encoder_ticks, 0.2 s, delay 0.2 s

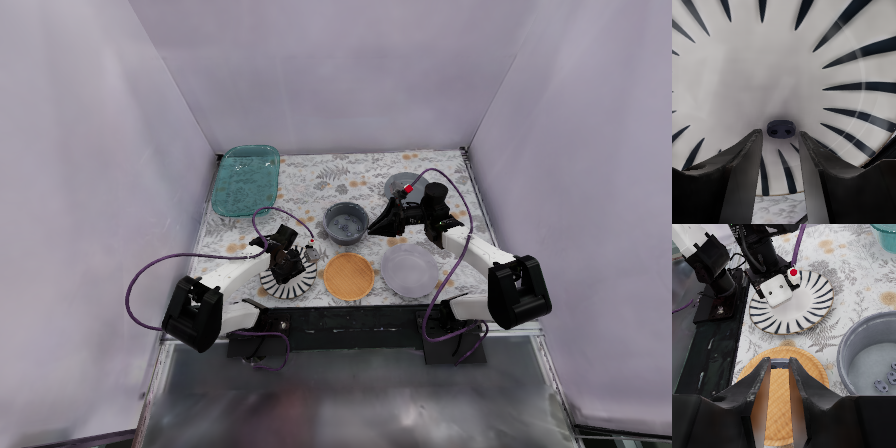R joints 17 76 40 23 -75 4, 231 -59 223, -5 100 -7, 96 3 -28, 15. L joints -27 69 34 -45 6 38, 158 227 27, 10 -18 -98, -91 -42 -1, 29. Camera -179 38 941, 51 1 -86, -2 -100 -2
2240,2909,2507,2308,1192,2095,15,1740,2832,2437,1535,2122,2482,29

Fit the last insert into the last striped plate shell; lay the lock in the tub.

2240,2909,2507,2307,1193,2095,0,1738,2843,2437,1531,2121,2479,29
